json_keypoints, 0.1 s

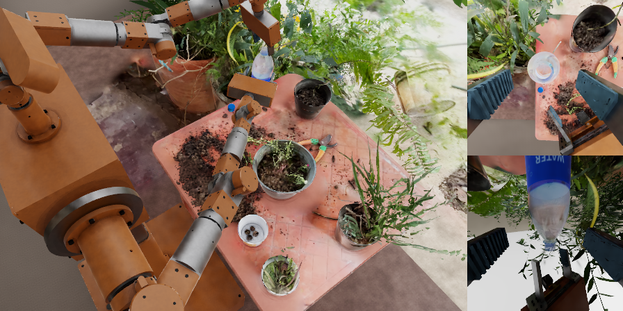R 690 237 243, 77 60 -24, -60 80 4, 88. L 744 295 310, 24 2 -97, 2 -100 -1, 75. Camera 67 -482 1189, 30 43 -85, 82 -57 0
{"right": {"points": [598.0, 165.7, 271.4, 722.8, 194.2, 240.8, 657.6, 280.2, 245.3]}, "left": {"points": [715.9, 292.3, 426.7, 745.2, 247.0, 309.4, 743.1, 342.0, 310.7]}}

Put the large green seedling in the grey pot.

{"right": {"points": [598.0, 165.7, 271.3, 722.8, 194.2, 240.7, 657.6, 280.1, 245.3]}, "left": {"points": [713.7, 292.7, 438.6, 743.1, 242.5, 321.3, 740.9, 347.1, 322.7]}}
